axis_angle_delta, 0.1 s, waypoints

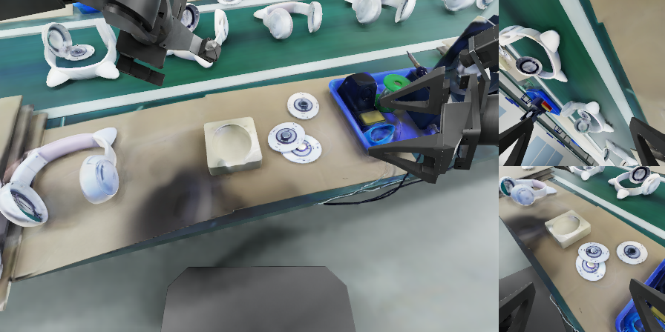R 427 -166 153, 37 78 -50, 90 -43 0, 99. L 611 189 154, 61 21 -76, -78 32 -53, 99. Base. Camera 220 27 397, 50 0 -87, 0 -100 0

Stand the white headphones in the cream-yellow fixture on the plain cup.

right position: 0.0 0.0 0.0; rotation: 0.55 0.54 -0.64 0.5; gripper: 9.9
left position: 0.1 -0.1 0.0; rotation: -0.62 0.19 0.77 0.6
base: 1.0 0.3 -0.4
